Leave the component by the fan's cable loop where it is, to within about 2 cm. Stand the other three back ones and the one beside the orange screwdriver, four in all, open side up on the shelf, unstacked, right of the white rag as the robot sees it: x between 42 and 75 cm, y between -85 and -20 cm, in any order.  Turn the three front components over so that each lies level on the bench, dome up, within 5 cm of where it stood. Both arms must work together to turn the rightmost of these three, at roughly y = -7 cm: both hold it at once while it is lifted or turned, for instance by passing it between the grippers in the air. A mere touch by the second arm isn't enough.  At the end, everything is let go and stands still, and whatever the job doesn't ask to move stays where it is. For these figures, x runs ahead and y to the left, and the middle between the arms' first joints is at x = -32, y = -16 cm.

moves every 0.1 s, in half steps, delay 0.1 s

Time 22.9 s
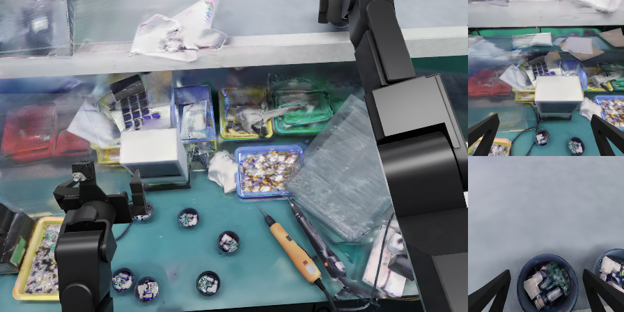C557 R558618426504562578600499496079e573604314 L438644334494534594600501506099e433671225

R503482490 L512538507488514505493
R503474484 L515554509483520509493
R508474468 L519578515477528513500
R511484453 L527594518471536514500
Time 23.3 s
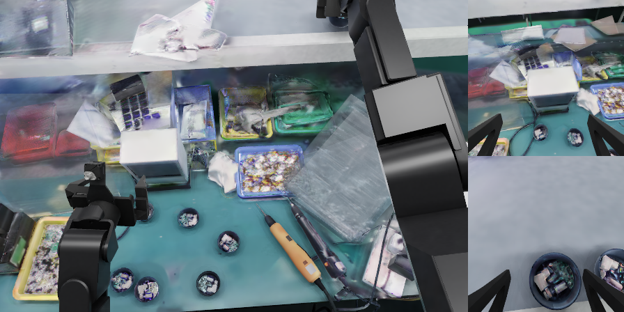C557 R555613423502562578600500498079e574605313 L442651335504541591600505494092e428670225

R523496431 L527610520467538518500
R523494419 L526610524467540518500
R514500405506498498500 L530616524463542518500
R505512394506496498500 L526622526463542520500
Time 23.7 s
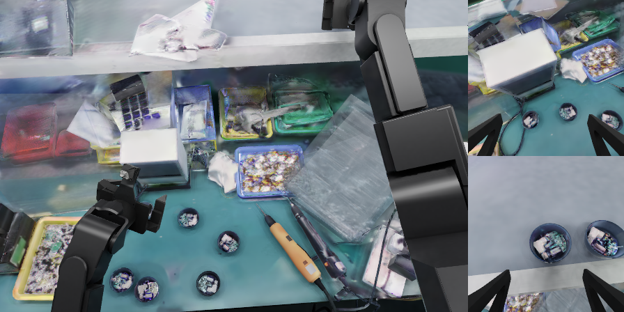C557 R557612410502564577600501497079e580616307 L450671338523561575592511462092e418666231

R495534395506494498513 L526620526463542518500
R486546403506492498513 L525620522463540518500
R472564412504488498508 L521612521465538518500
R465574420504486498500 L519608517467536516500
